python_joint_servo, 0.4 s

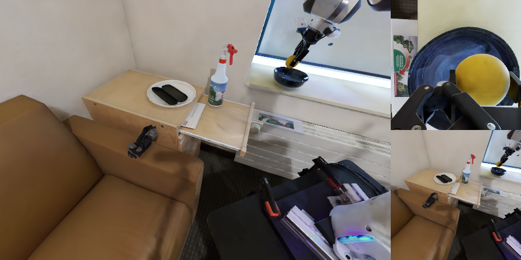R joints -20 56 -21 -63 33 122 81, 701 -399 174, 23 7 -97, 75 -65 13, 64. Camera 66 415 488, 65 -28 -71, -34 -94 6
arm.servo_j([-0.349, 0.979, -0.359, -1.096, 0.575, 2.124, 1.408])
arm.gripper.move(0.064)

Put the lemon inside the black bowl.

arm.servo_j([-0.335, 1.049, -0.410, -1.073, 0.509, 2.133, 1.441])
arm.gripper.move(0.024)
